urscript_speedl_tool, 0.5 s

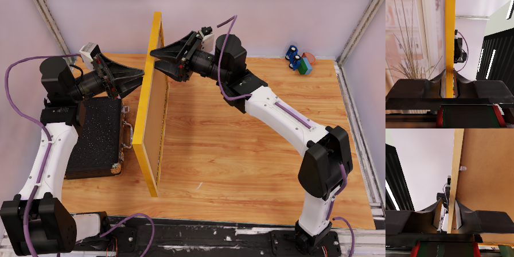R -99 551 541, -90 -4 44, -3 100 3, 37. L -142 564 494, 86 1 51, 0 -100 2, 21. Camera 950, -1 86 52, 100 2 0

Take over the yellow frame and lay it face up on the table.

speedl(in_tool([0.006, -0.002, -0.018, 0.00, 0.00, 0.00]), a=5) # right
rq_move(141) # right
speedl(in_tool([0.000, 0.000, 0.001, 0.00, 0.00, 0.00]), a=5) # left
rq_move(255) # left
